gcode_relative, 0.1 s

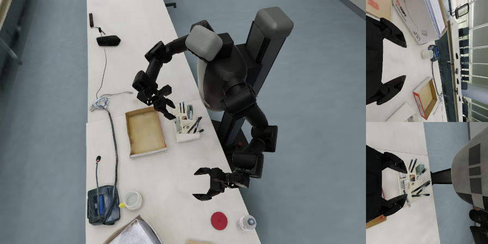R 248 -5 188, -61 12 -79, 18 98 1, 73. L 271 451 215, 77 -29 -57, -36 -93 0, 92. Camera 379 680 1208, -13 -51 -85, -97 26 0

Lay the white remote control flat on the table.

T1 G91 G1 X-0.7 Y1.8 Z0.2 A0.1 B0.2 C0.4 S71.1
